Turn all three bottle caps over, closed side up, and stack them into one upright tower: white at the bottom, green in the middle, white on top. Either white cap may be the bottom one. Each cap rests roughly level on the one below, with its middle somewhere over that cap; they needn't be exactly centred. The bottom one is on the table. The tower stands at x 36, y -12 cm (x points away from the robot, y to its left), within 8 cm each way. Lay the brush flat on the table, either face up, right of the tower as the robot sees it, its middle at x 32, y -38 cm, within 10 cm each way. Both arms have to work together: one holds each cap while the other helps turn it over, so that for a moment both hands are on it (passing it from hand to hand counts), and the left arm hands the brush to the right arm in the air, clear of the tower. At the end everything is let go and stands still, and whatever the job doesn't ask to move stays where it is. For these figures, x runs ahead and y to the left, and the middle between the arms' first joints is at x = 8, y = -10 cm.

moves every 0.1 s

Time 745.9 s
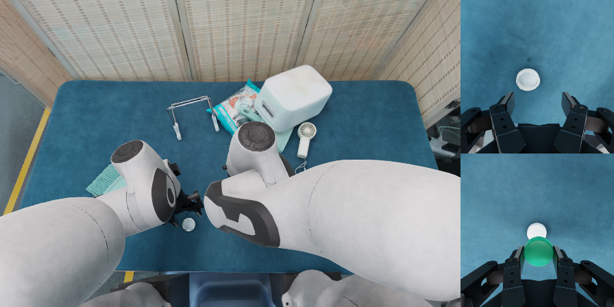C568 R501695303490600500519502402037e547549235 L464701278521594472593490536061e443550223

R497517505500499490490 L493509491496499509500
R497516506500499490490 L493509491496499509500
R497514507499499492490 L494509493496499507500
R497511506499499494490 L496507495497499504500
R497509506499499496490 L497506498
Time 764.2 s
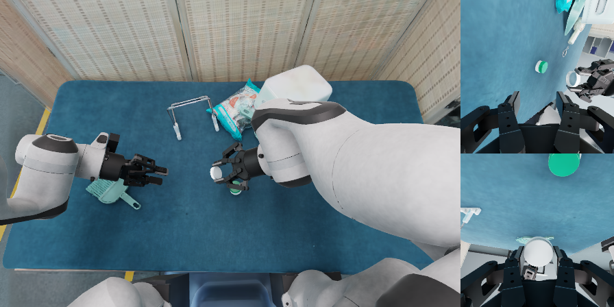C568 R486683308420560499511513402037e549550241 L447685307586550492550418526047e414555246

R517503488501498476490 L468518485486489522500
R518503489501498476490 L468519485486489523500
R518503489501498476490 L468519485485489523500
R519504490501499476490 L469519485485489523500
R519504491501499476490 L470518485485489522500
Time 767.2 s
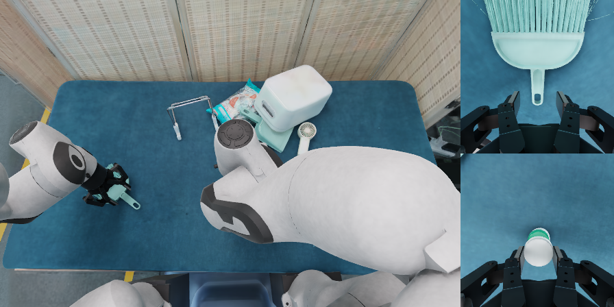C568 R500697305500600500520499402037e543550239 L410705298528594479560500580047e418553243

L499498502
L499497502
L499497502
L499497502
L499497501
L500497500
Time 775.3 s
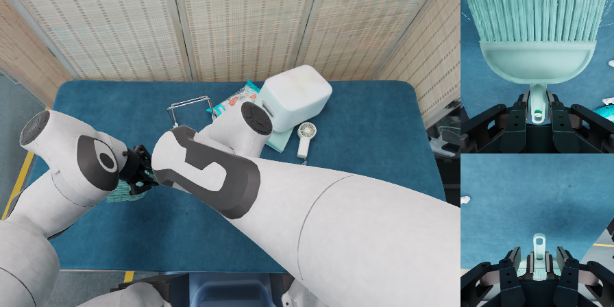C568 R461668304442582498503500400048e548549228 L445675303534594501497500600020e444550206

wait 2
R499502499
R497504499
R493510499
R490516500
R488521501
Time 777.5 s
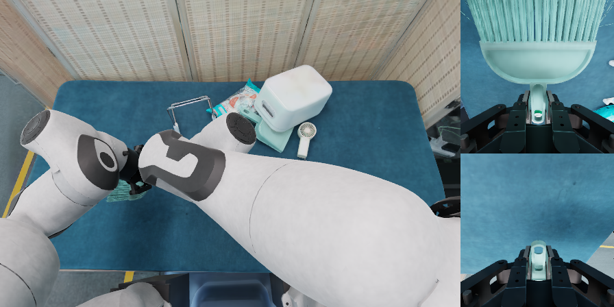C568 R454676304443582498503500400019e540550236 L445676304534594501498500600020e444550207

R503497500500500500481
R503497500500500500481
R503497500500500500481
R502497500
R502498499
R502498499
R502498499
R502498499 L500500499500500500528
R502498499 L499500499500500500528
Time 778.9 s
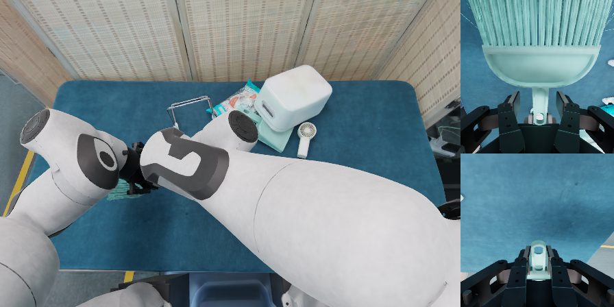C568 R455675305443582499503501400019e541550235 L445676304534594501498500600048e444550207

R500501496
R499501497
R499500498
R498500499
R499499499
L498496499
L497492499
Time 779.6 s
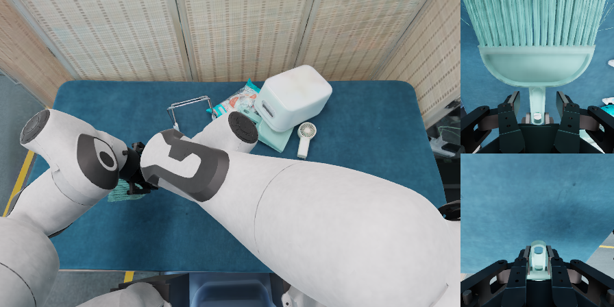C568 R455675304443582498503500400019e541550235 L445676304534594501497500600048e444550207

R507501499 L493482499
R515502499500499500490 L490471499
R529504499 L485464499500500503500
R542505499500498500490 L482461500501500507500
R548505500500497501490 L483464499501499509500
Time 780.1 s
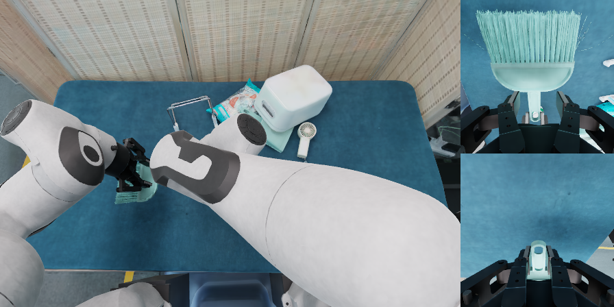C568 R462677303444583497503499400019e543550233 L441669304533594500499500600048e445551203

R552504500501496501490 L483467498501498512500
R553504500501495502490 L482470497500498514500
R552503499502495502490 L480471497500498516500
R539502500502496502490 L485477498500498513500e524512482
R539502500502496501490 L485479498500497514500e525512484
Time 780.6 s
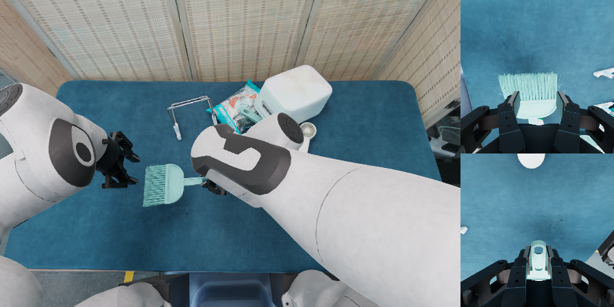C568 R479679302444583495506498400019e550549229 L435660304520598501500499600048e450554196

R540502500502496501490 L484479498499497515500
R546503500502495501490 L482478497499497516500
R538502501502496502490 L487480498500497512500
R540502501502497502490 L490483498500498510500
R542502500502496502490 L492486498500498509500
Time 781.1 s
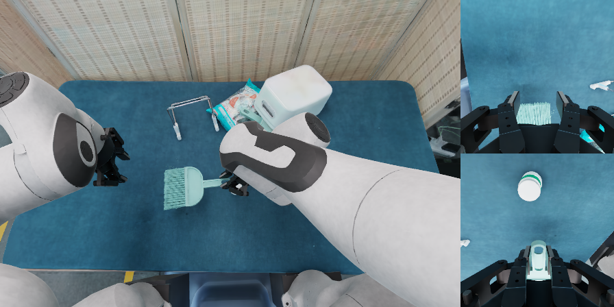C568 R493681301445583493509498400019e554548227 L430656304507600500500500600048e455556193

R547503500502496502490 L492487497500497509500
R538501501502497503490 L494488498500497507500
R539501501503497503490 L496490498500497505500
R541502501503496502490 L498491498500497504500
R547503500503496502490 L498492498500498504500
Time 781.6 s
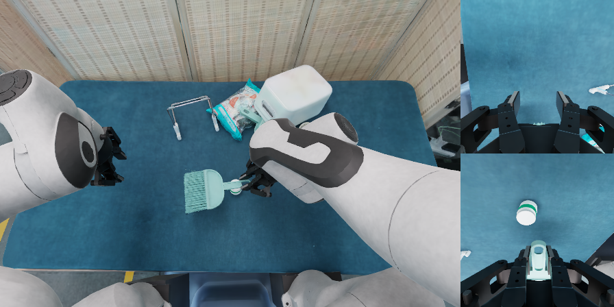C568 R507683300445583491513498401019e558548224 L428655304504600500499500600048e457557193

R538501501502497502490 L499492498500498504500
R540501501502497502490 L499492498500498504500
R541502501503496502490 L499493498500498503500
R547503501503496502490 L499495499
R538502501503497503490 L499497499
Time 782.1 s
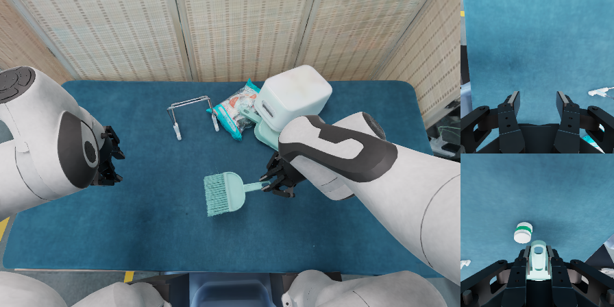C568 R522685299445583489516497401019e560549223 L428653303501600500498500600048e458558191

R540502501503497503490
R542503501503497502490
R548505501502496501490
R539504502502497502490
R540507503502495502490
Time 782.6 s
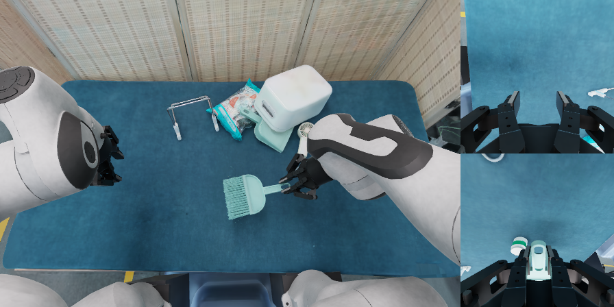C568 R535686297444582489518498402019e562549223 L428652303500600500497500600048e459559191

R543511504502493502490
R549516505501491501490
R541515507501493501490
R543520507500491500490
R545525506500489500490
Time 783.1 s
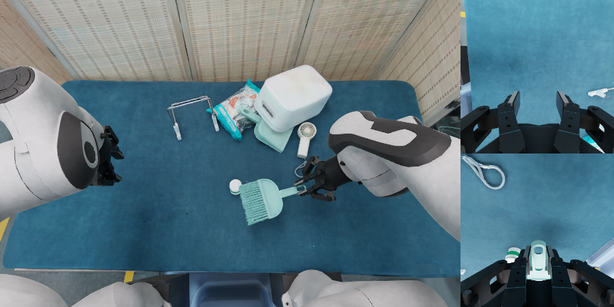C568 R547689296445582486525500403019e562549228 L428652303500600500497500600048e459559191

R549529505500486500490
R542525506500489500490
R544527506499488500490
R546528505499487500490
R548529505500486501490
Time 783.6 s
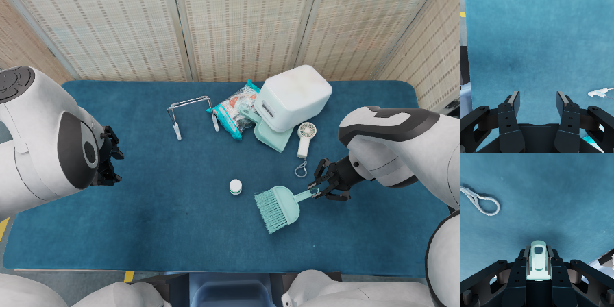C568 R559696296447582478538500407019e561551242 L428652303500600500497500600048e459559191

R543525505500488501490
R540525504500489501490 Le503501502
R535524504500490500490 Le504501502
R531522505500491501490
R528520505500492501490
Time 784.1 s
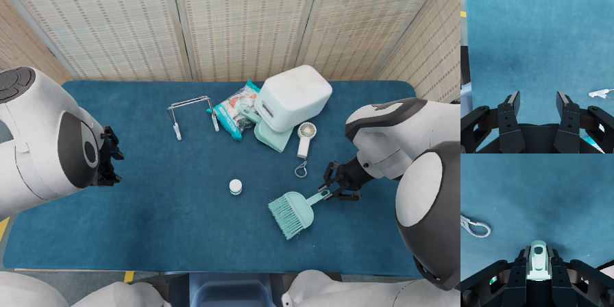C568 R568703296450582473547499412019e561554254 L428653303500600500497500600048e459558191

R525517505500493501490
R521516505500495501490e506513526 L502499501
R518515505501496501490e506512523 L502499501
R515515505501496501490 L502498501
R513516505501496501490 L502498501
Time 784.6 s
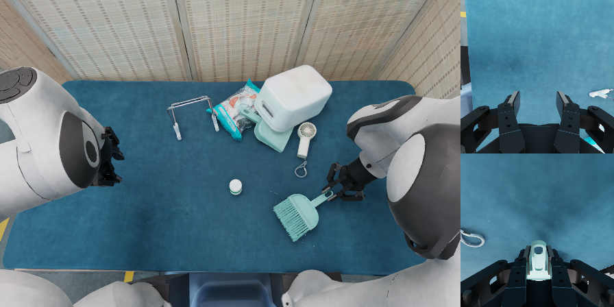C568 R572706295451582470550499413019e562557259 L428653303500600499497501600048e459559192

R512517506501497501490 L501498501
R511517507501497501490 L501498501
R511515507502498501490
R510513508502498501490
R510512509503498501490
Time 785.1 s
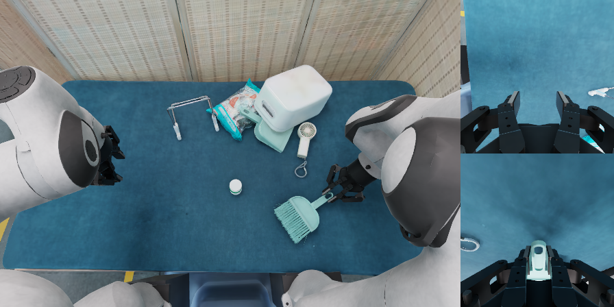C568 R573708294451581468551497414019e562558262 L428653303501600500498500600048e459559192

R509510509503499501490
R509510509503499501490
R508509508
R506508506
R502506504
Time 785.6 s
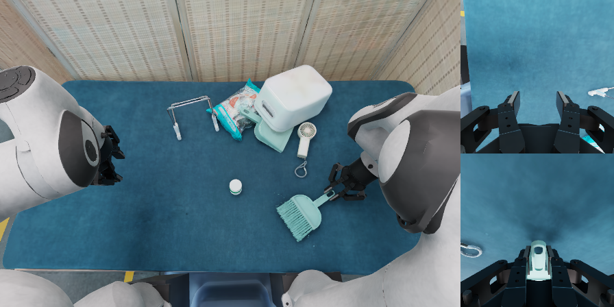C568 R575711296451582470552500415019e562560265 L428653304501600500498500600048e459559192

R500502502
R498499501
R498497500
R498497500
R499497500
R499497500
R499497500
R499497500
R499497500
R499497499
R499497499
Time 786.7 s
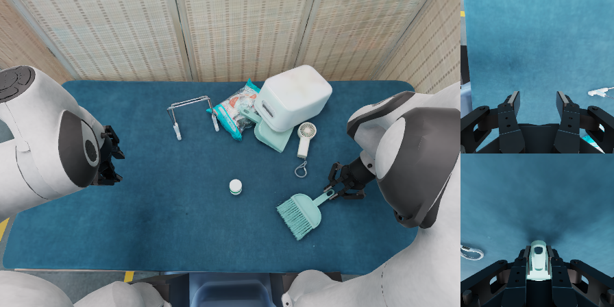C568 R575711297451582470552500415019e562561266 L428653303501600500498500600048e460559192

R499498498
R499499497
R499500496
R499500497
R500500498
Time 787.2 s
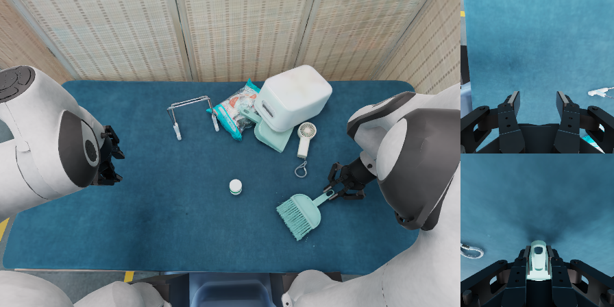C568 R575711297451582470552500415019e562560265 L428653303501600500498500600048e460559192

R500500499500500499529
R501500500500500499529
R501500500500500499529
R500500500500500499520
R500500500500500499509
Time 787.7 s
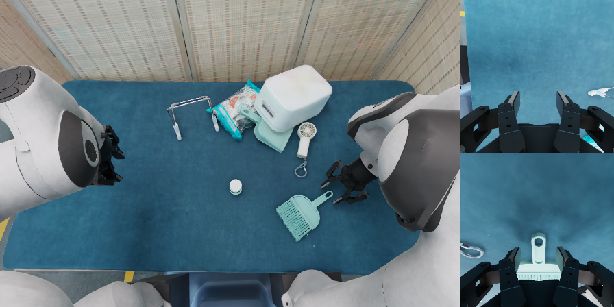C568 R575711297451582470552501415048e562560265 L428653303501600500498500600048e460559192

hold
hold
hold
hold
hold
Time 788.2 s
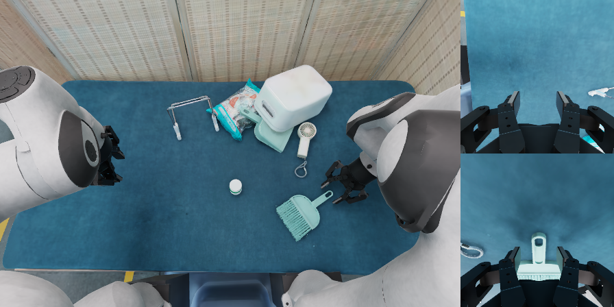C568 R575711297451582470552500415048e562560264 L428653303501600500497500600048e460559192

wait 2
R501497500
R501494500501500498500
R502484501503500495500
R503475501504499492500
R506461502506499489500
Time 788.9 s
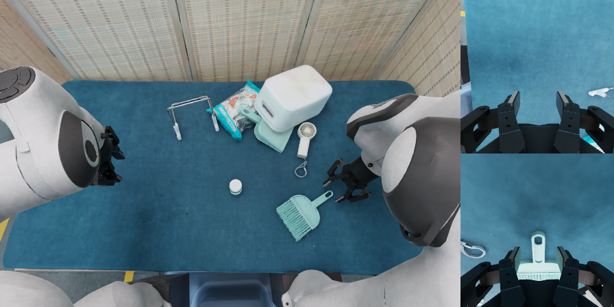C568 R576708298456585472552499415048e562557259 L428653303501600500497500600048e460559192

R508450505509499487500
R511443507510500487500
R512441507511500487500
R509452505509500490500
R507465503508500493500
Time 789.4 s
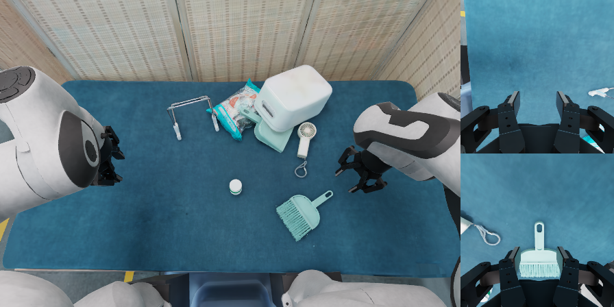C568 R580689302471594481552499415048e564550234 L428653303501600500497500600048e460559192

R506482499504500496500
R507494496501500497500
R508501495
R509503495
R509503496
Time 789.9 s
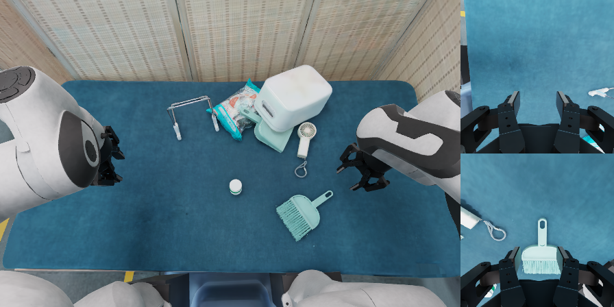C568 R580685302472595485552502414048e564549226 L428653303501600500497500600048e460559192

R509502496
R508502497
R505502499
R502502500
hold
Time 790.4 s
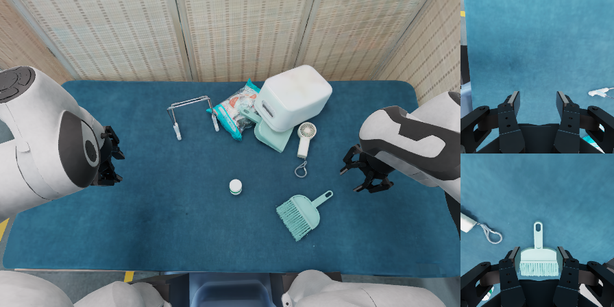C568 R582686301473595484552501414048e564549226 L428653303501600500497500600048e460559192

R499502501
hold
hold
hold
hold
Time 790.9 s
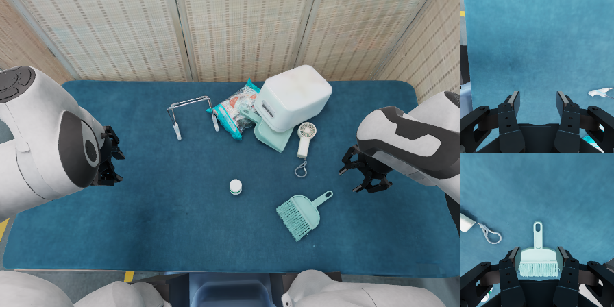C568 R581686301474595484552500415048e564549227 L428653303501600500497500600048e460559192

hold
hold
R501499501
R501499501
hold
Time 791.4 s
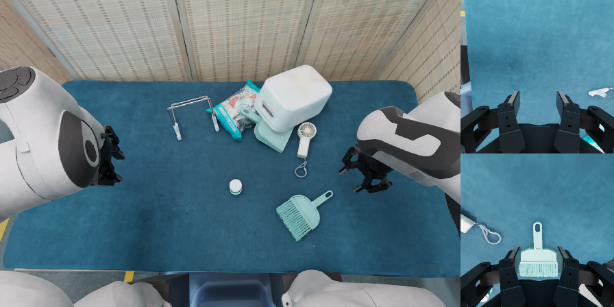C568 R582686301474595484552500415048e564549227 L428653303501600500497500600048e460559192

hold
hold
hold
hold
hold
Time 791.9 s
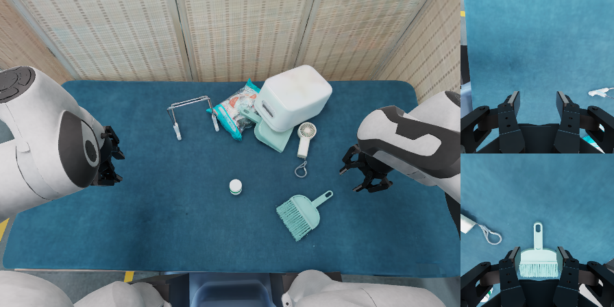C568 R582686301474595484552500415048e564549227 L428653303501600500497500600048e460559192

hold
hold
hold
hold
hold
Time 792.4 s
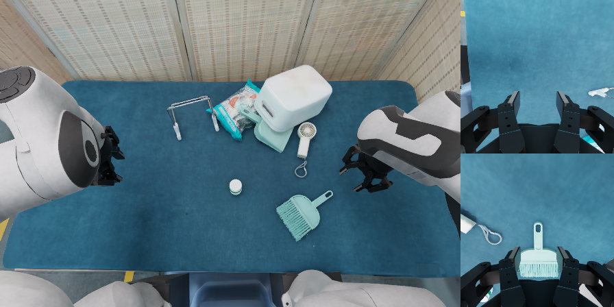C568 R582686301474595484552500415048e564549227 L428653303501600500497500600048e460559192

done
